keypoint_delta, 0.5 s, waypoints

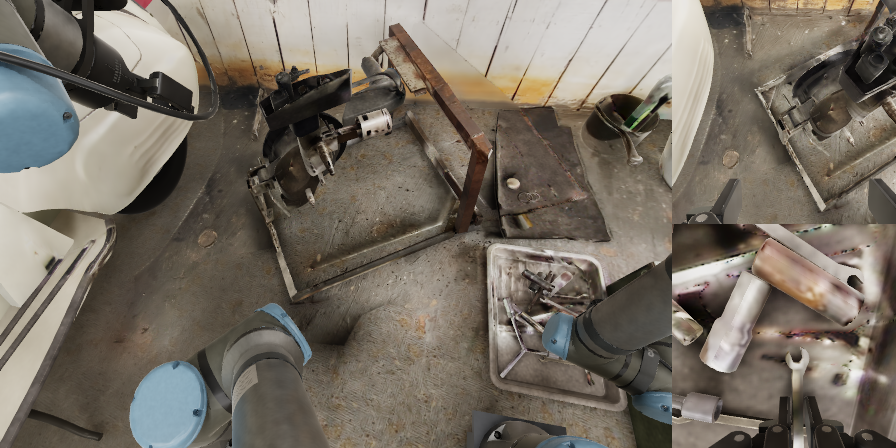R 545 922 131, 0 100 0, 100 0 -1, 13. L -279 342 393, 9 89 45, 99 -2 -14, 88. Camera 944, -6 87 49, 100 7 0

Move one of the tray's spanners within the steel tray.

R500504500513500500487500500
